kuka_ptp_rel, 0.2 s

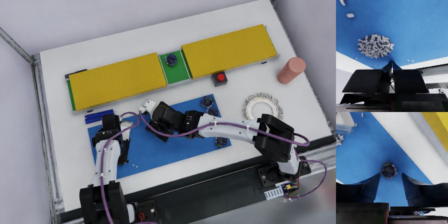R joints 56 121 87 -21 6 8, 297 102 34, 42 41 -81, 71 -70 1, 69. L joints -6 90 48 -48 1 17, 203 296 17, -2 0 -100, -39 -92 1, 2. Camera 44 151 1052, 28 -8 -96, -27 -96 0

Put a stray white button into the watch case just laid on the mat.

R: PTP_REL {A1 -4.45, A2 0.36, A3 7.41, A4 -5.41, A5 0.51, A6 -0.98}
R: GRIP(69.2)
L: PTP_REL {A1 -0.23, A2 -1.48, A3 2.76, A4 -4.34, A5 -0.18, A6 -0.04}
L: GRIP(0.0)
